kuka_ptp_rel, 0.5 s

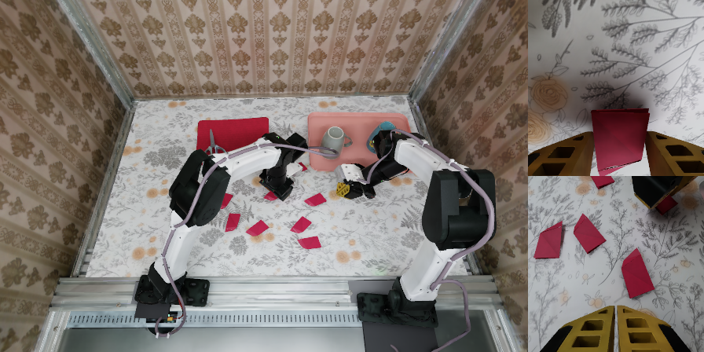R joints 4 110 76 -65 -44 -103, 300 -157 88, -19 68 -71, 96 27 -1, 0. L joints -43 126 98 -61 -1 -2, 321 37 25, -1 0 -100, -62 -79 0, 36. Camera -93 20 851, 49 6 -87, 8 -100 -2

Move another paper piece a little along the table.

L: PTP_REL {A1 0.02, A2 -0.02, A3 -0.07, A4 0.01, A5 0.00, A6 0.00}
L: GRIP(34.6)
